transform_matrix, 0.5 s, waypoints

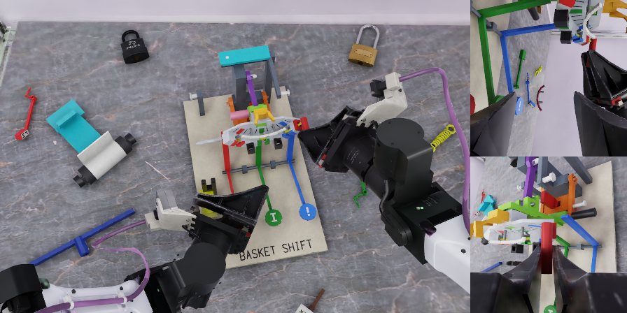R 363 -109 193, 82 47 -34, 20 -78 -59, 10. L 264 -18 142, 92 -34 -20, 15 -17 97, 60. Camera 5 6 868, 42 1 -91, 0 -100 -1
right matrix: 0.543 0.197 0.816 0.363 -0.418 -0.780 0.467 -0.109 0.728 -0.594 -0.341 0.193; gripper: 0.010
left matrix: 0.367 0.154 0.917 0.264 0.924 -0.170 -0.342 -0.018 0.104 0.973 -0.205 0.142; gripper: 0.060

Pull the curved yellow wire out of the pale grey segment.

right matrix: 0.496 0.193 0.847 0.364 -0.264 -0.895 0.359 -0.118 0.827 -0.402 -0.393 0.209; gripper: 0.000
left matrix: 0.363 0.157 0.918 0.264 0.926 -0.174 -0.336 -0.018 0.107 0.972 -0.209 0.142
